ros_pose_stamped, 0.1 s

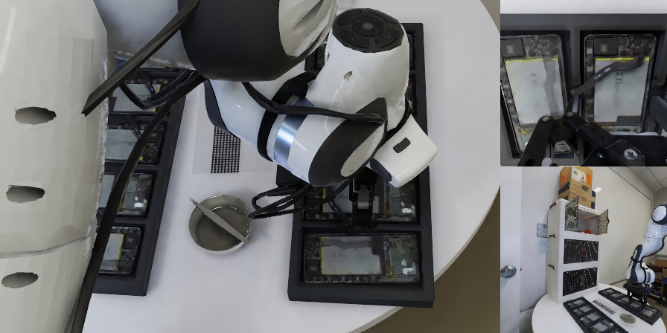R 487 -226 19, 0 0 -100, 100 -2 0, 82. Camera 0 -207 864, 53 14 -83, 8 -99 -12
pose: {position: {x: 0.4869, y: -0.2260, z: 0.0188}, orientation: {x: -0.714, y: -0.700, z: 0.001, w: 0.000}}
gripper: {position: 0.0816}

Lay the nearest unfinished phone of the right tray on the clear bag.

pose: {position: {x: 0.4871, y: -0.2260, z: 0.0189}, orientation: {x: -0.714, y: -0.701, z: 0.001, w: 0.001}}
gripper: {position: 0.0482}
